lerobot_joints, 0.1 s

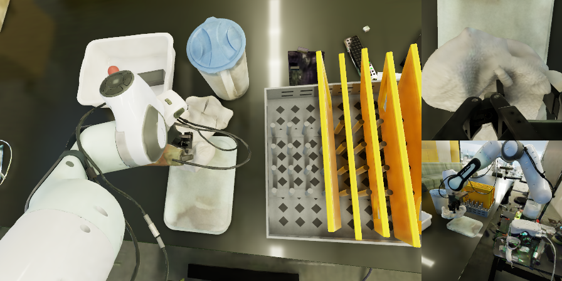R joints -1 38 10 -100 -7 130 11, 622 95 163, -13 0 -99, -2 100 1, 48. Camera 453 -195 906, 25 24 -94, 6 -97 -24
{"j1.pos": -0.8, "j2.pos": 38.3, "j3.pos": 10.0, "j4.pos": -100.0, "j5.pos": -6.6, "j6.pos": 130.1, "j7.pos": 10.9, "grip.pos": 55}

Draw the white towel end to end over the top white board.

{"j1.pos": 0.2, "j2.pos": 44.8, "j3.pos": 9.1, "j4.pos": -99.3, "j5.pos": -6.2, "j6.pos": 131.8, "j7.pos": 13.1, "grip.pos": 9}
